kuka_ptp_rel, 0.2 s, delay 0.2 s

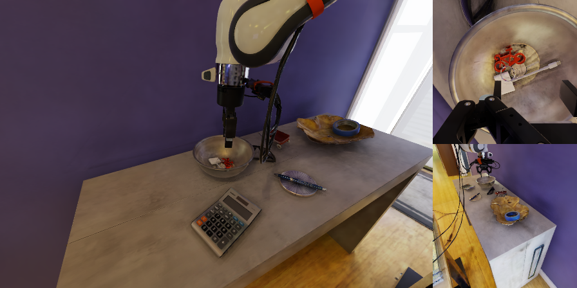R joints 44 54 -10 -73 15 127 -32, 597 463 109, -3 8 -100, -87 48 7, 67. Camera 221 715 382, 74 -41 -53, -50 -86 -2

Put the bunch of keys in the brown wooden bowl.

PTP_REL {A1 0.01, A2 0.31, A3 -0.07, A4 0.40, A5 0.09, A6 -0.22, A7 -0.06}
GRIP(67.1)
